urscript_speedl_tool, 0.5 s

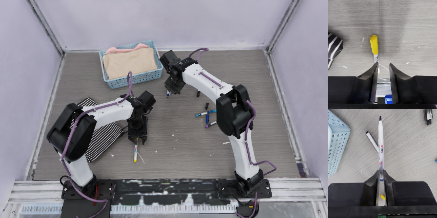R 20 852 577, 0 91 42, 78 26 -57, 9. L -123 917 358, 2 100 -1, 100 -2 1, 26. Camera 949, -2 87 49, 100 2 0

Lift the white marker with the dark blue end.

speedl(in_tool([-0.106, 0.042, -0.076, 0.33, -0.14, -0.25]), a=5) # right
rq_move(255) # right
speedl(in_tool([0.068, 0.061, -0.064, -0.41, -0.22, 0.13]), a=5) # left
rq_move(136) # left
